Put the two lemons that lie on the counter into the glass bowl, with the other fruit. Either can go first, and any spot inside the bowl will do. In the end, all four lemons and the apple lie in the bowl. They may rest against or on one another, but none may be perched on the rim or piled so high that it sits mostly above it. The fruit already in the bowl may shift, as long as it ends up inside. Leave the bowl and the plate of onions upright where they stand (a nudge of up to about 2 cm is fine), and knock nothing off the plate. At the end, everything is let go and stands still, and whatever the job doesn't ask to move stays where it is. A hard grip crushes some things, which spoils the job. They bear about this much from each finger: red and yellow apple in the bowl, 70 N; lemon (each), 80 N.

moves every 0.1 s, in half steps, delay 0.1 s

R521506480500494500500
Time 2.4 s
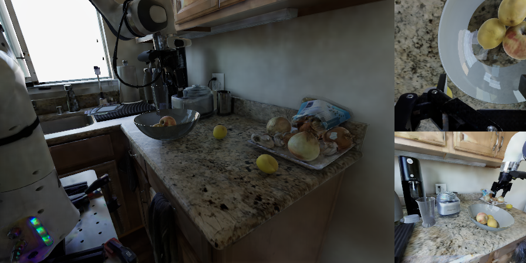C521 R477538441508599506449499586088e413423346

R543514462498486498500
R561520441498480498500
R572526431499476496500
R574528428499476496500
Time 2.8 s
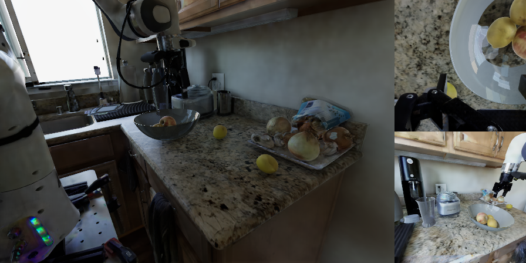C521 R483539437508600505444500583088e414423346

R570528429499474494500
R570526431499474494500
R568526430499474494500
R568526430499474494500
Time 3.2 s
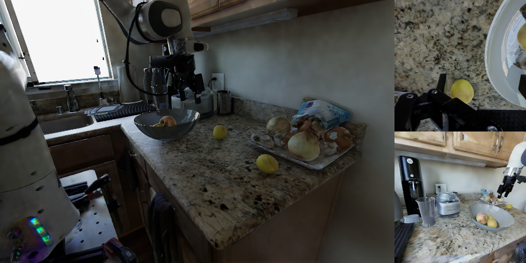C521 R492542428509599506436501577088e416423345

R570526431499472494500
R570528431499472494500
R570528431499472494500
R567528432499474494500
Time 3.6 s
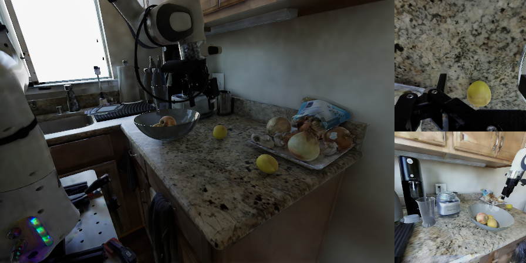C521 R504546417510599506426503568088e420423345

R567528432499474496500
R567528434499474496500
R566528436501474496500
R568526439501474496500
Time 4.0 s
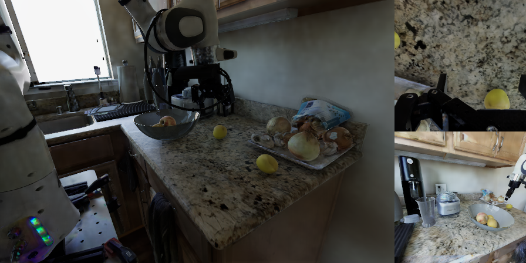C521 R514550406512599506419506558088e424424345

R569526441501474496500
R573526442501474496500
R577526443501474496500
R579526443501476496500
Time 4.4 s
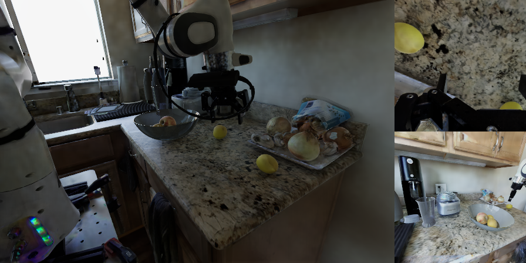C521 R523554396512599507412507547088e429425345

R579528443501476494500
R579530445501474494500
R576530448501476496500
R559522463501482496500
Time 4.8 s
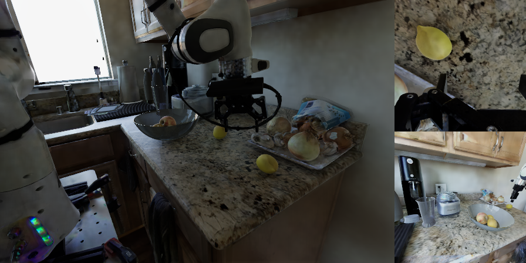C521 R532558388513599508408509538088e435427346

R554520468501486496500
R548516475503488496500
R546516475503490496500
R542514476502492498500
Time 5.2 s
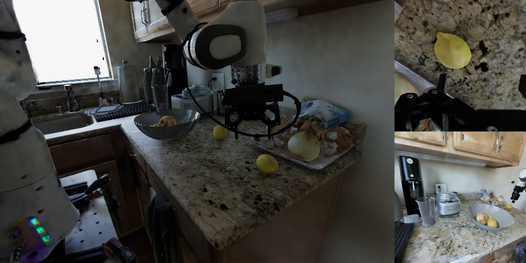C521 R540561381513599509405510530088e441429346

R534510483500494498500
R529510488
R524510491
R522510490
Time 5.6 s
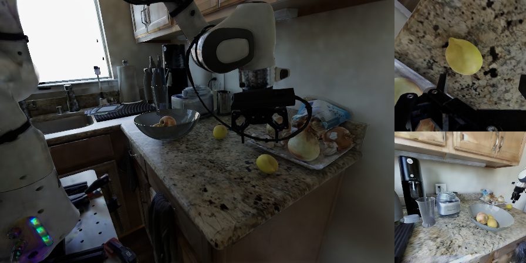C521 R544563379513599509405510528088e444431346

R523510488
R525510487
R525510487
R522508490
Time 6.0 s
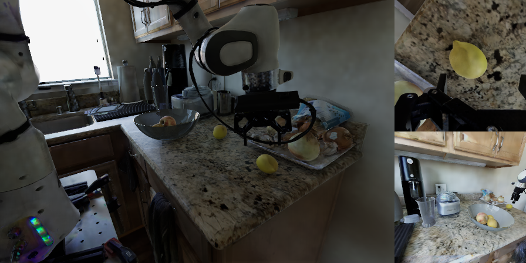C521 R545565377513599509404510528088e446432347

R518504493
R513502497
R511500498
R511498498
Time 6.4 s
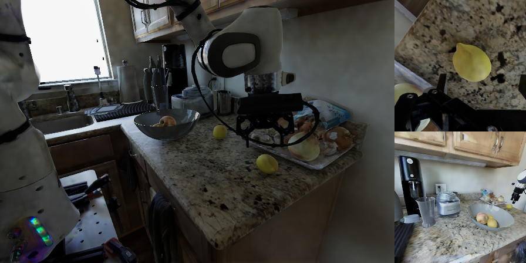C521 R547565376513599509404510528088e447432347

R511498498
R509500498
R507500497
R502502498
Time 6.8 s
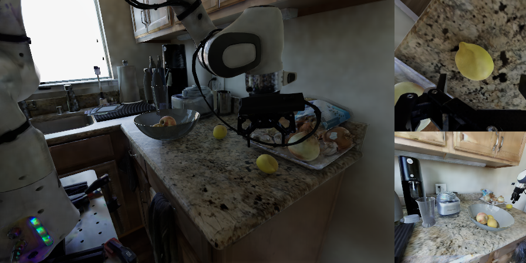C521 R548565376514599510404510528088e448432347

hold
hold
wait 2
R504528501
R508552500
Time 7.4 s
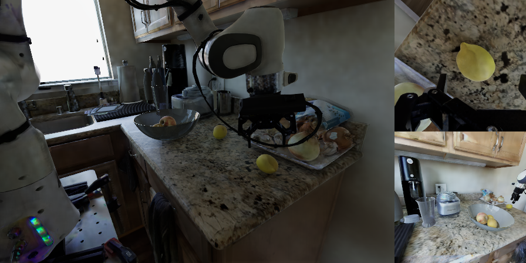C521 R548566376514599510404511527088e449433347

R508556500
R508560502
R509554504
R509546506
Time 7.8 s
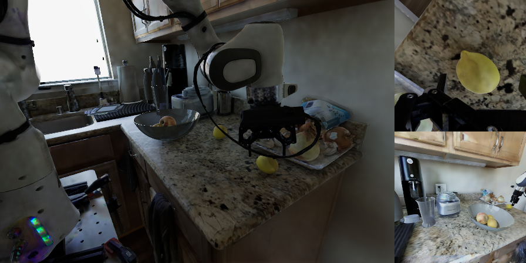C521 R549573375514599509404511528088e453436348

R509538508
R509530508
R507524508
R505520507
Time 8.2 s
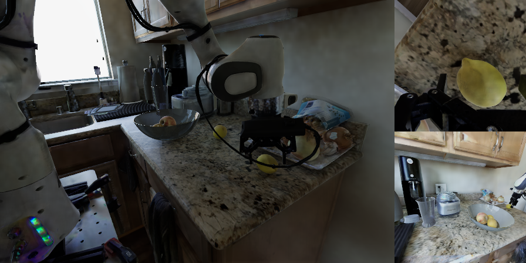C521 R550579375514599509404511528088e457439349

R505520507
R503520507
R503516507
R503512507502500500460
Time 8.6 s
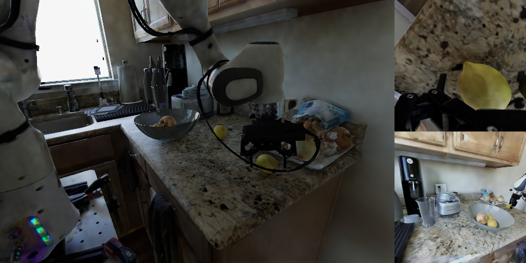C521 R550582375514599509404511528088e459441350

R503508507502500500460
R501504506502500500460
R501502506502500500460
R499502506502500500460
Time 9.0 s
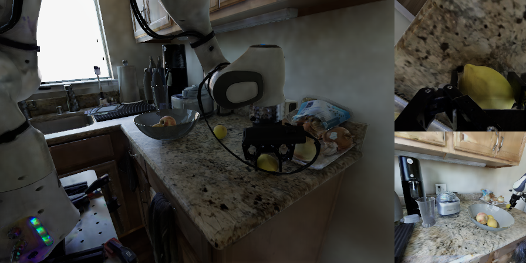C521 R551584376514599509405511528060e460441350

R499502506502498500460
R499502506502498500460
R499502506502500500460
R499502506
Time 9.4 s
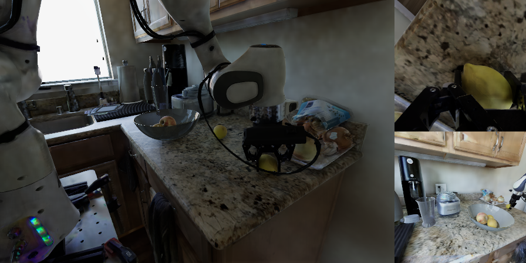C521 R551584376514599510404511527056e460441350

R499502506
R497500504
hold
hold
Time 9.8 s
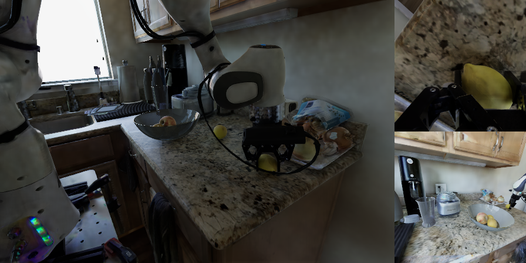C521 R551584376514599510404510527056e460441349

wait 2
R484472517
R471444533
R447412558500510500490
R423386576502518502490
R400374586501528504490
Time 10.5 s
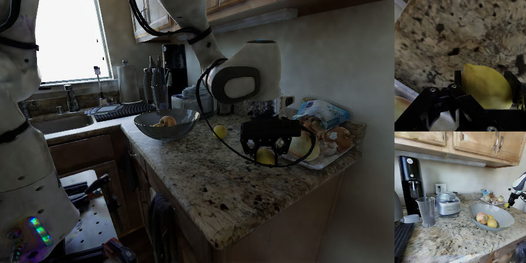C521 R550579383515598512405511529056e457439350

R414402552499522506490
R411408545499526506490
R417426534497526505490
R419432534497526505490
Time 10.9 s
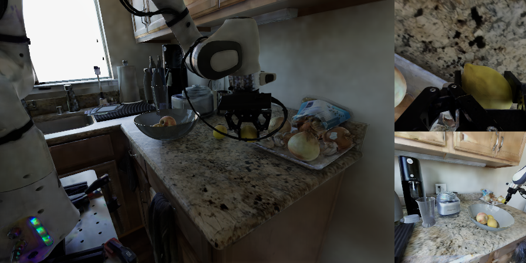C521 R540565397515598513409508540056e445432351

R418438540497526505490
R420442541497524504490
R422446543497524504490
R422450543499524504490
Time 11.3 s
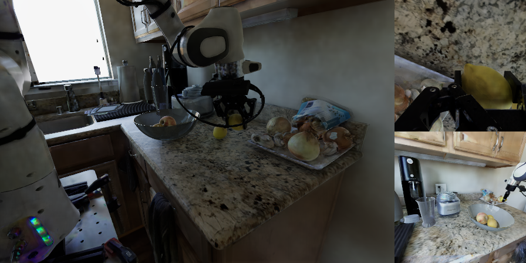C521 R531558407515598512414506551056e438429351

R421454545499524504490
R421456545497524504490
R421460547497524504490
R421464547497526504490
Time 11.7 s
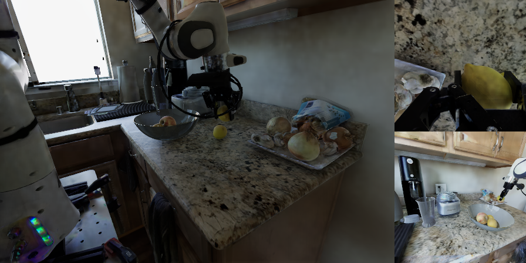C521 R521553417514598513420504560056e432427351

R423470547497526504490
R423474547497526504490
R425478548497524504490
R427482548498524502490
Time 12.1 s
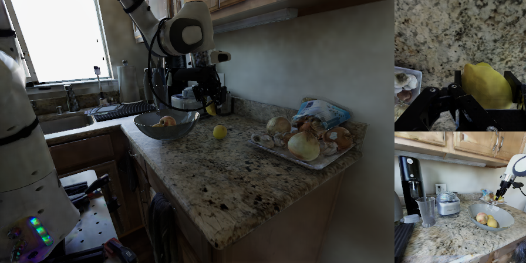C521 R511551428514598513427501569056e429426352

R431486549498524502490
R433490549496526501490
R436496550496526501490
R438502552496526501490
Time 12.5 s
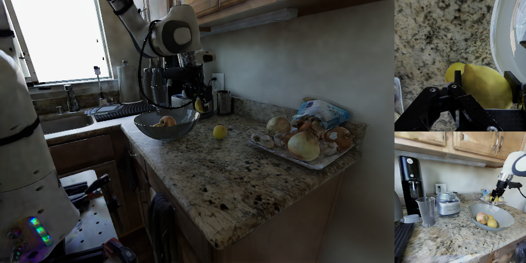C521 R500551439513598513435499576056e427426353

R443514556498526502490
R447522556498526502490
R453536558498524502490
R457544559498524500490
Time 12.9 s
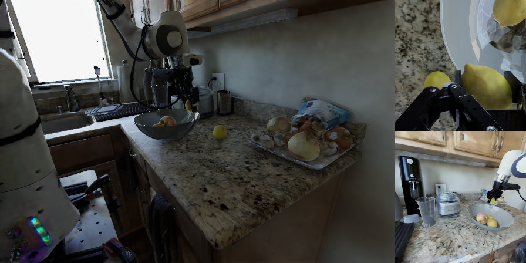C521 R490553448513598512445497583056e427427357

R464556554498522500490
R471562551498518498490
R484548536498512498490
R494546527499508496490
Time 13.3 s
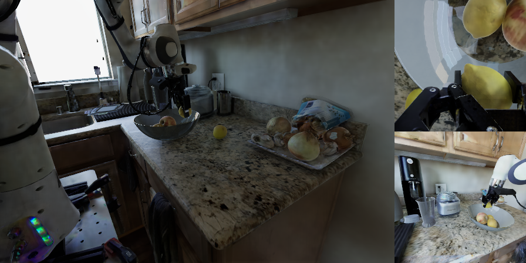C521 R482562455512599511453496588056e430430363

R502542519499506496490
R503538515499504496490
R504534511499504496490
R506528509499504496490
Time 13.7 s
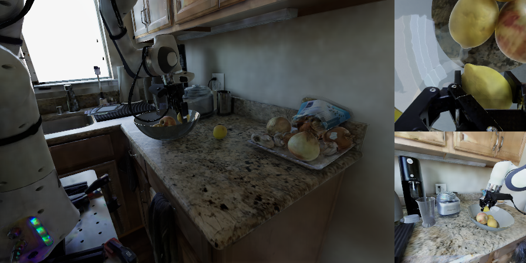C521 R480569458512599511454496589056e433433368

R509522506499502494490
R511518504497502493490
R512516502497502493490
R512514502497502493490
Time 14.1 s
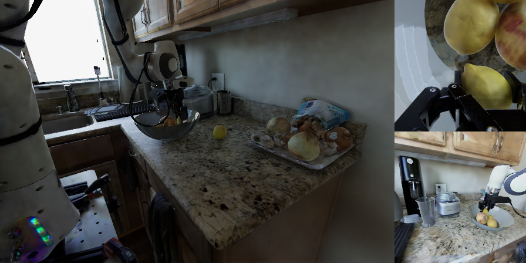C521 R480574459512599511454496589056e435436371

R510510500499502494490
R510506500499502494490
R511502498499502496490
R511500498497502495520
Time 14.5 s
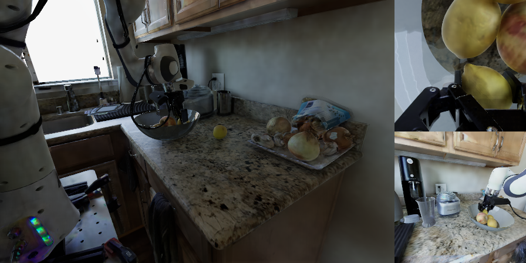C521 R480576460512599511454495589056e436437372

R511498498497502493520
R511498498497502493520
R511498498499502494513
R509498498
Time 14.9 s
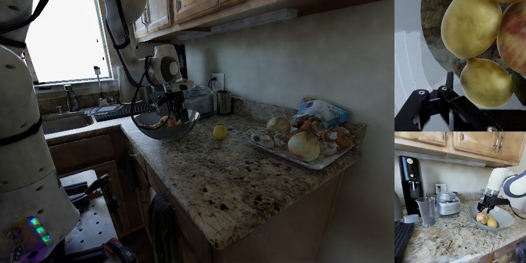C521 R480576460512599511454496589074e436437372

R509498496
R509498494497502495500
R508498493
R505498495
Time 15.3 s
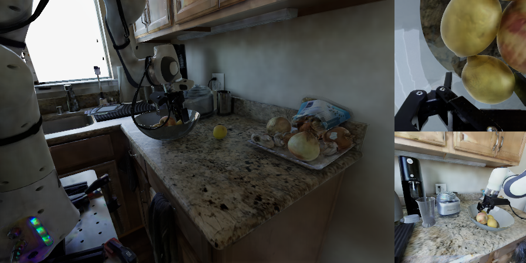C521 R480576460513598511455496589076e436437373

R505498495
R503498495
R503498496
R501498496
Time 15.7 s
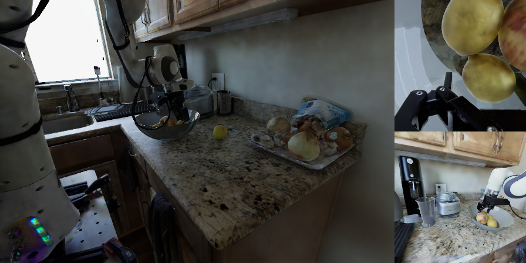C521 R481576460514598511455497589076e436437373

hold
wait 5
R508464493
R519430490500502500500
R541392480504508499512
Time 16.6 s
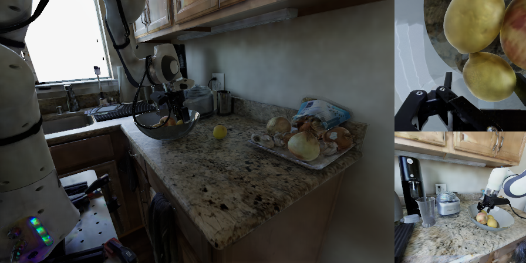C521 R482575459515598510455498590076e435436372

R559368471506512499512
R567384465508512500510
R567410463508510500500
R567450463508508500500
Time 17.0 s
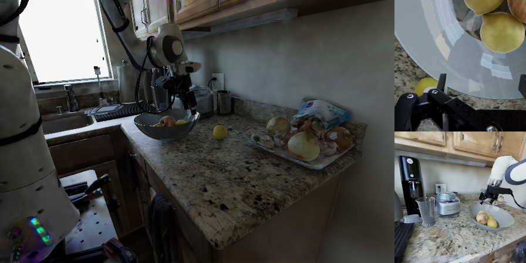C521 R492558456518598510462497593088e431431364

R569480463508508502500
R571508464508508502500
R576522467508508502500
R574536477510508500500
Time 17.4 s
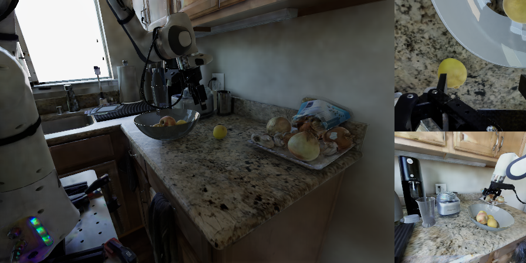C521 R503553448520598510468496595088e432429360

R570546488513506499500
R555546499511504498500
R543546507510502500500
R536542514510500500500
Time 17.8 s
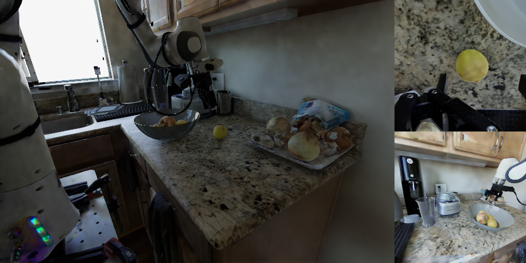C521 R512558443521597511474495596088e436431361

R534536515508498500500
R531532517508498500500
R529528516509498498500
R527526516509498498500
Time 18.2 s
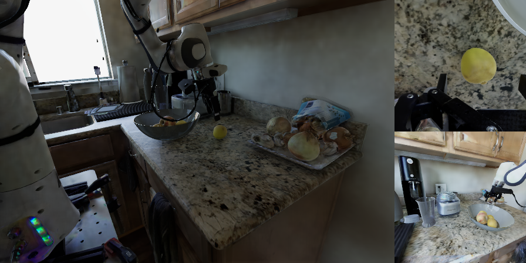C521 R516562442521597511475494597088e439433363

R521522515509498498500
R519522516509496498500
R517522516508496500500
R517522516506496499500
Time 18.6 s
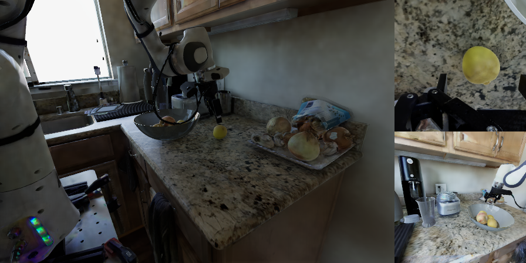C521 R517565442521597512476494597088e441434364

R517518516506496499500
R515514517507496497500
R513510517507496497500
R511510515507496497500
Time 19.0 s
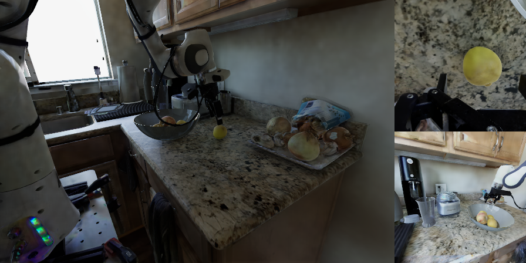C521 R518566442521597511476494597088e442435365

R511508515507496497500
R511508515507496497500
R510508512506496499500
R507506508
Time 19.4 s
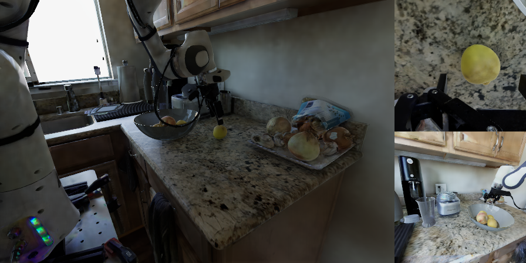C521 R519566443522597513475492596088e442436365

R503504505
R499500504
R495498505
R495498503
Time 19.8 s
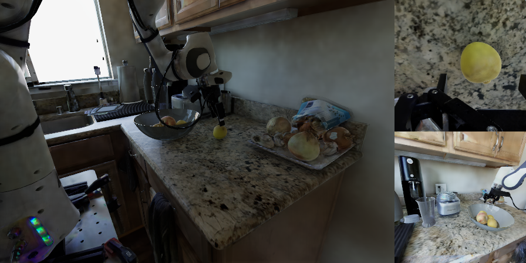C521 R520567444522597515474491596088e443437366

R496498501
hold
hold
hold
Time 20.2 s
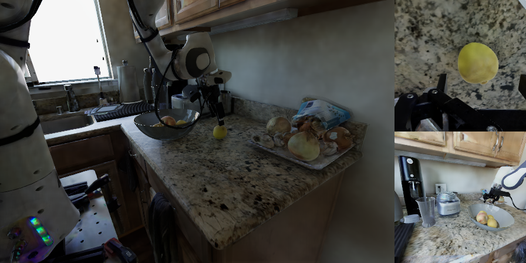C521 R520567444521597515474490596088e444437366

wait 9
R502526502
R505546505
R507556506
R512562511
R518558514
R521550515
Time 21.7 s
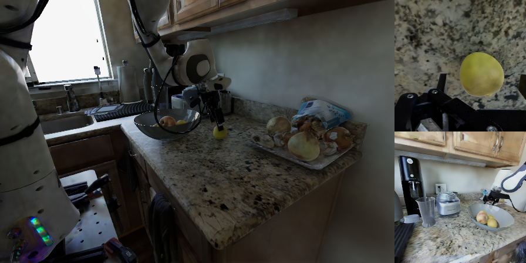C521 R519574444519597515474491596088e446439368

R523542515
R521534515
R520530514
R520528514
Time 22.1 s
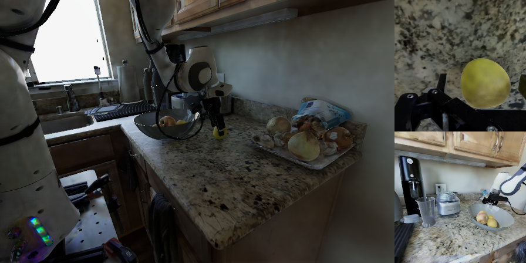C521 R520579445519597515474490596088e449442370

R518528512
R518524512
R516522511499500494460
R514518511499500494460
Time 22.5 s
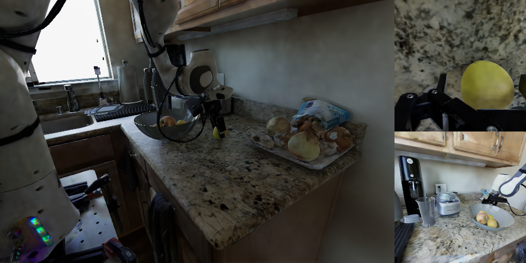C521 R521582445519597515474490596086e450444371

R514514511499500494460
R512512511499500496460
R513510507499502496460
R511512506499502496460
